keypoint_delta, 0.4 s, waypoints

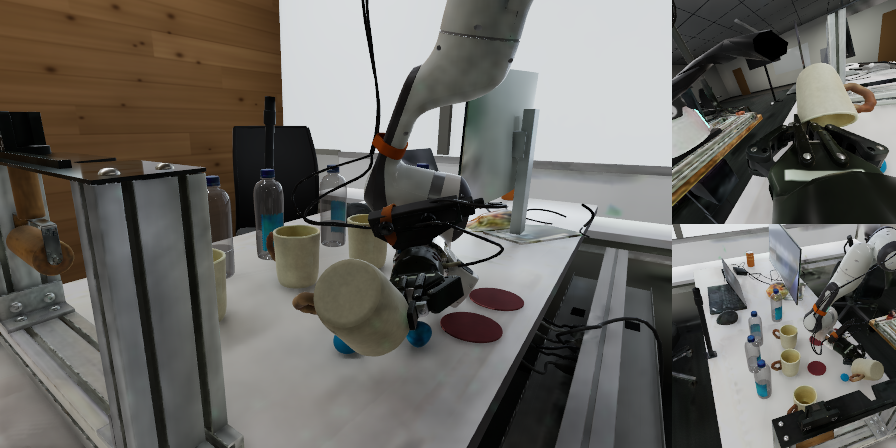R 83 222 415, -30 2 -95, -92 26 29, 11. Camera 303, 0 25 97, 100 0 0

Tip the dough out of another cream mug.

R495464510504551506525547500
